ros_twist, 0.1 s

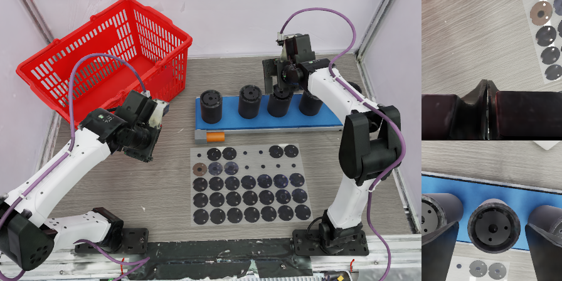R 451 -195 148, 64 11 -76, 17 -98 0, 87. L 196 195 170, 38 -14 -91, -35 -94 0, 0. Camera -201 4 945, 50 3 -87, 1 -100 -2

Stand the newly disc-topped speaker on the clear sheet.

right_twist: {linear: {x: -0.012, y: -0.001, z: -0.054}, angular: {x: -0.05, y: 0.07, z: 0.00}}
right_gripper: {position: 0.087}
left_twist: {linear: {x: 0.000, y: 0.000, z: 0.000}, angular: {x: 0.00, y: 0.00, z: 0.00}}
left_gripper: {position: 0.000}
